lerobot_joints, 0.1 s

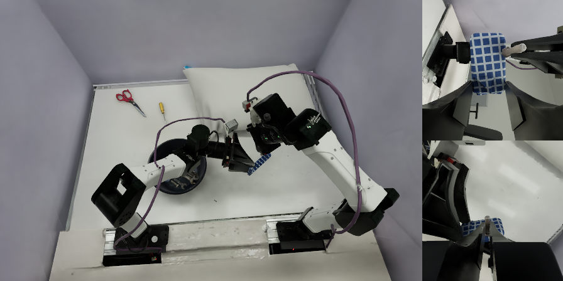R joints 39 83 102 -79 3 7, 227 -120 283, 41 26 -88, 53 -85 0, 8. L joints -44 94 53 34 55 -83, 182 -89 239, -16 -98 -6, -2 -6 100, 51. Camera -111 41 969, 47 -1 -88, -3 -100 -1
{"right_j1.pos": 39.3, "right_j2.pos": 83.1, "right_j3.pos": 101.5, "right_j4.pos": -79.1, "right_j5.pos": 3.4, "right_j6.pos": 6.7, "right_grip.pos": 9, "left_j1.pos": -44.3, "left_j2.pos": 94.3, "left_j3.pos": 52.8, "left_j4.pos": 34.3, "left_j5.pos": 55.1, "left_j6.pos": -83.2, "left_grip.pos": 60}

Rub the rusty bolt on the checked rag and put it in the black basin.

{"right_j1.pos": 39.3, "right_j2.pos": 83.1, "right_j3.pos": 101.5, "right_j4.pos": -79.2, "right_j5.pos": 3.4, "right_j6.pos": 6.7, "right_grip.pos": 1, "left_j1.pos": -44.3, "left_j2.pos": 94.4, "left_j3.pos": 50.3, "left_j4.pos": 38.1, "left_j5.pos": 53.6, "left_j6.pos": -84.1, "left_grip.pos": 14}
